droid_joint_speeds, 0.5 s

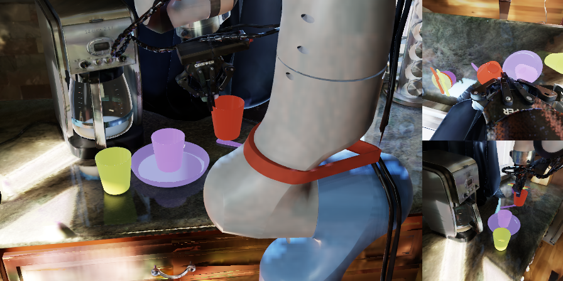R joints -3 -8 15 -133 -9 125 8, 484 74 169, 2 -16 -99, -14 98 -16, 3. Camera -485 170 639, 86 -9 -50, -10 -100 0

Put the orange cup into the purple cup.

[0.12, 0.10, 0.14, 0.22, 0.00, -0.15, 0.24, 0.99]
